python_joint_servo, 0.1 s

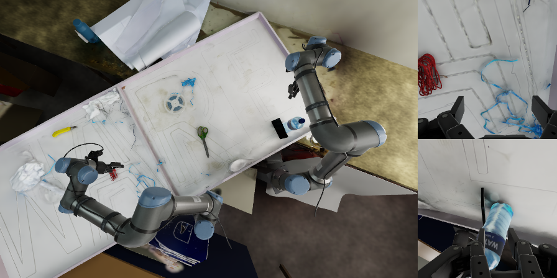R joints -105 -124 -63 -121 98 -24, 500 -538 200, -56 29 -78, 0 -94 -34, 33. L joints -44 -129 -64 -97 91 50, 546 684 125, -25 -23 -94, -6 -97 25, 87. Camera 376 98 1149, 10 -4 -99, -41 -91 -1
right.servo_j([-1.826, -2.167, -1.092, -2.120, 1.708, -0.418])
right.gripper.move(0.033)
left.servo_j([-0.774, -2.244, -1.116, -1.690, 1.593, 0.870])
left.gripper.move(0.087)

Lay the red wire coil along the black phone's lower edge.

left.servo_j([-0.766, -2.271, -1.084, -1.690, 1.604, 0.877])
left.gripper.move(0.088)
